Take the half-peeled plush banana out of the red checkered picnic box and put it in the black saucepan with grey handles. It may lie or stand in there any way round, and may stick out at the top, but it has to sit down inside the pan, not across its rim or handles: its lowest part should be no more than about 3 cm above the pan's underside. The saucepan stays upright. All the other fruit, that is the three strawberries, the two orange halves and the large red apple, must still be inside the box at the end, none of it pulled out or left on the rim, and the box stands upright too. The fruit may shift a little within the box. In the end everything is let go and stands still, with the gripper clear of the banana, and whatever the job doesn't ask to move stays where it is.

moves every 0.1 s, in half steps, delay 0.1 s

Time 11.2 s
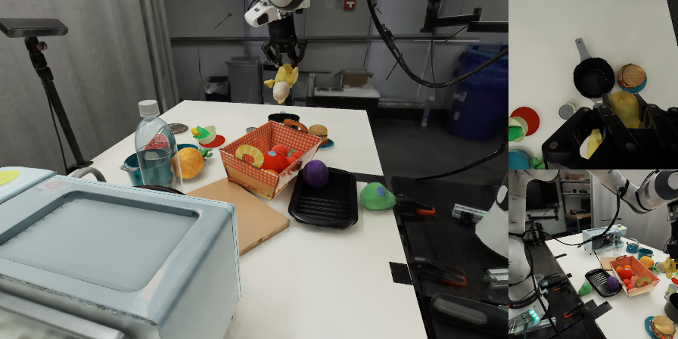C530 R525552490523592533591491459038e594463388

R522514603523494464490
R519518594522496469490
R514516581518496473490
R511512570516496479490
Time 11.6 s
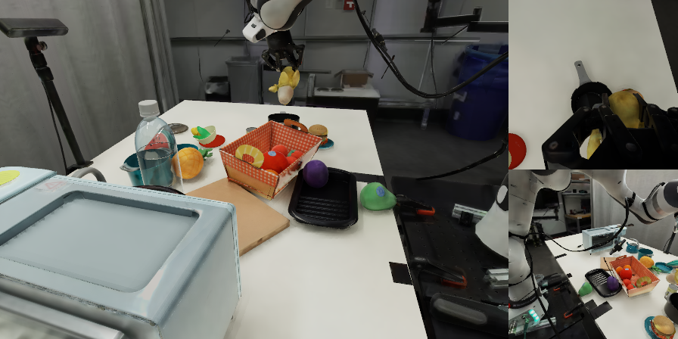C530 R528556500533585540591483461038e587468391

R507506562514498483490
R505498552512498486490
R503498545512498489490
R504496541511498491490
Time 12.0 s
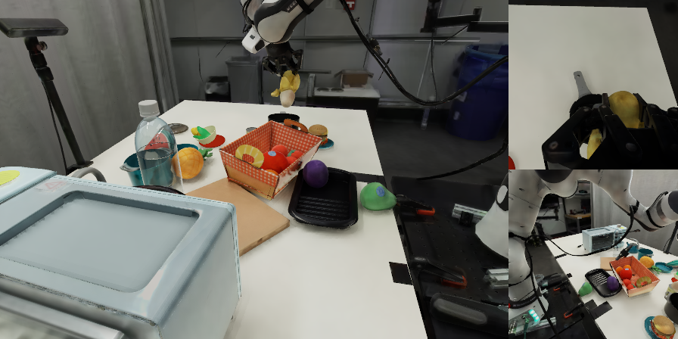C530 R529560506538581544590479462038e583473393

R504498538509500492490
R505498536508500494490
R504500535508500494490
R504500535508500494490
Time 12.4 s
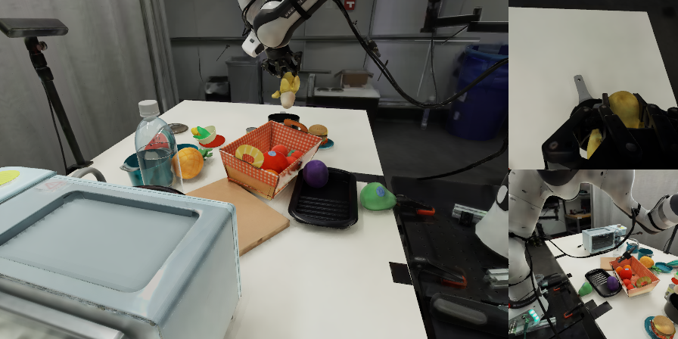C530 R529562509539580545590478462038e581475394

R502496531508500494490
R500492527507498495490
R500490524508498497490
R501488520508500497490
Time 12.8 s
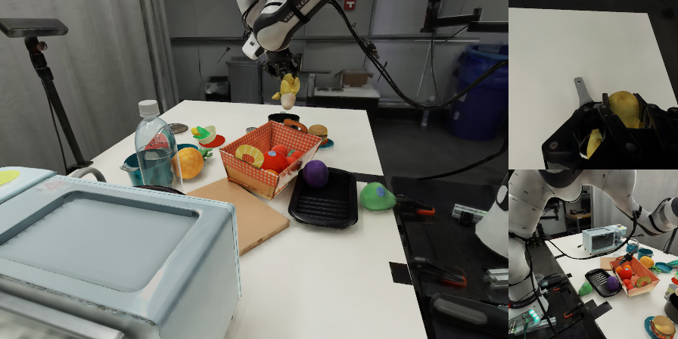C530 R529563510539580545590477462038e581476395

R503486518507500495490
R503486518507500495490
R503490515505500497490
R502494510
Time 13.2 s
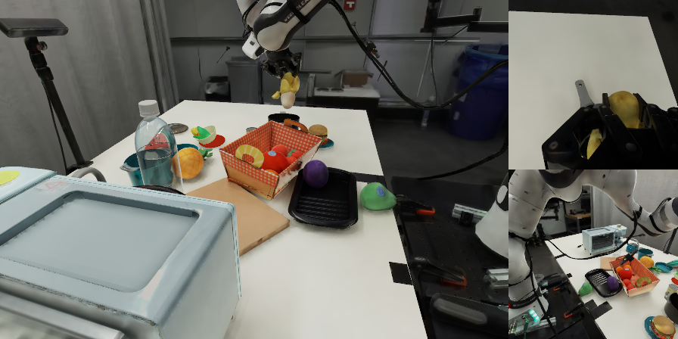C530 R529562512540579547590477463038e580476395

R500496506
hold
hold
hold
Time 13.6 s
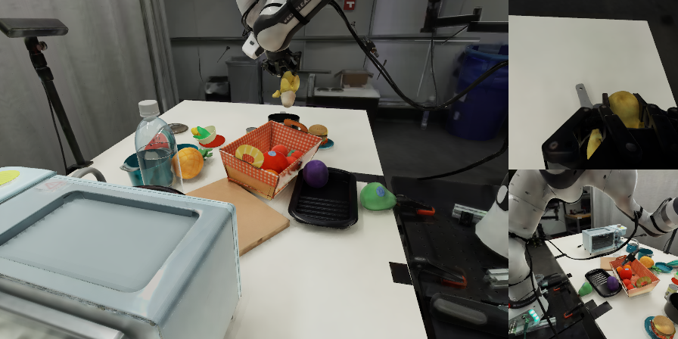C530 R529562513540578548590477462038e580477395

R503500497
R503500497
R503500497
R503500497
R503500497
R503500497
R501516496
R502530494
R502554494
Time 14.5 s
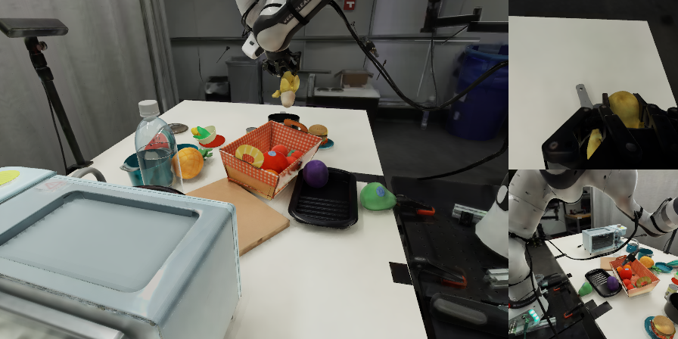C530 R529562513541578548589477462038e579478396

R501574496503500500490
R497580497
R494580498
R494572498
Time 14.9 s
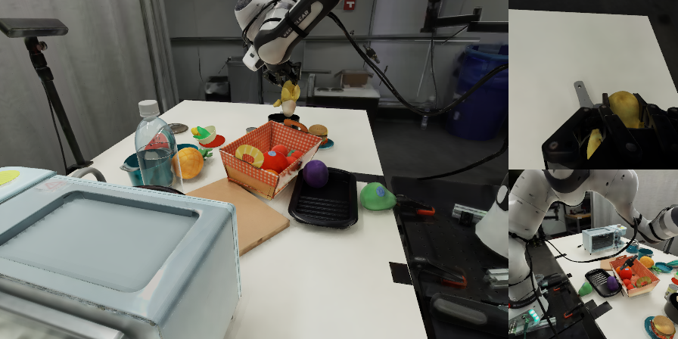C530 R530572513543577548589476460038e577481396

R494560498
R494542498
R494536498499496504490
R494532498498496506490
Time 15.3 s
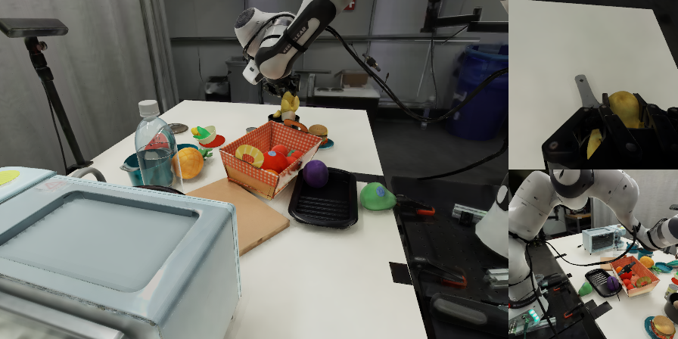C530 R530580512543576549588475460038e575484397

R495532496498496506490
R495532496498498506490
R495526496498498506490
R495524496498498506490
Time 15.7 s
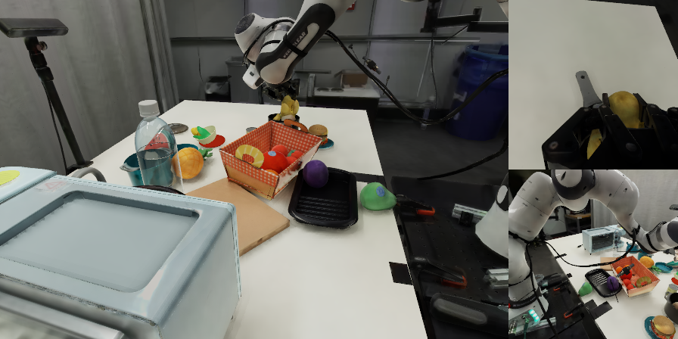C530 R530583512543576549589475461038e574485397

R495524496498498506490
R495526496498498506490
R495526496498498506490
R494522498498498506490
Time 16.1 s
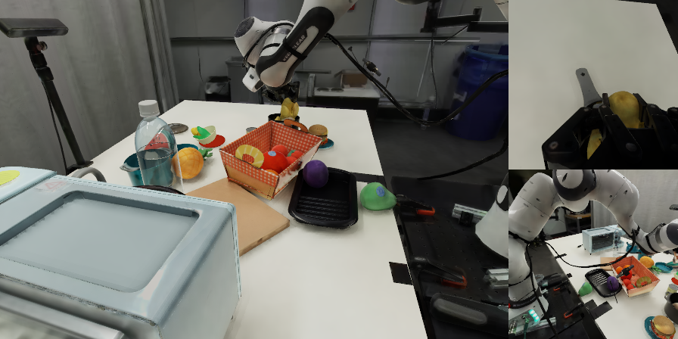C530 R530585511543576548588475461038e573486397

R496518499499498507490
R496514499499498507490
R496512499498498506490
R497510500498496506490
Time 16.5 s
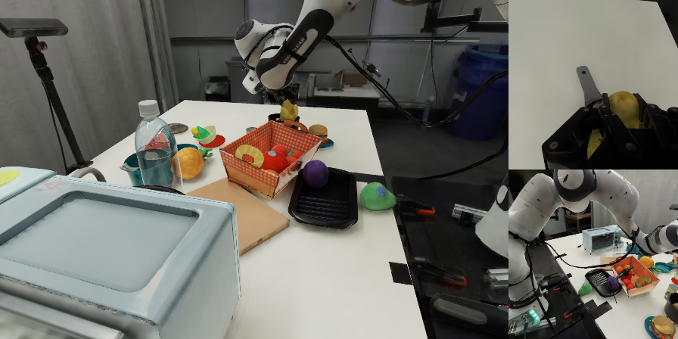C530 R530586511543576549588475460038e573486398

R497510500498496506490
R498508499
R501504496
R501498496
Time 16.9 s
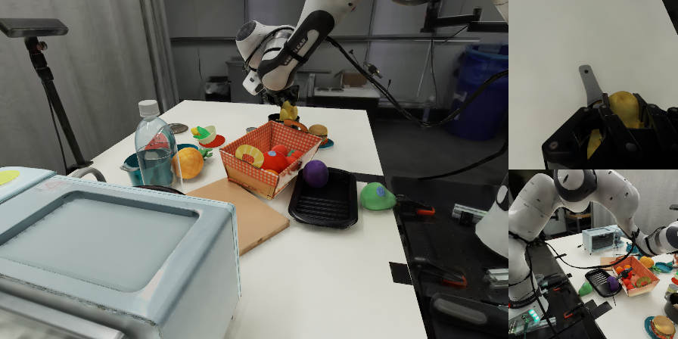C530 R529588512541577549589477462038e574486398

R500494494
R500492494
R501494496
R503496497
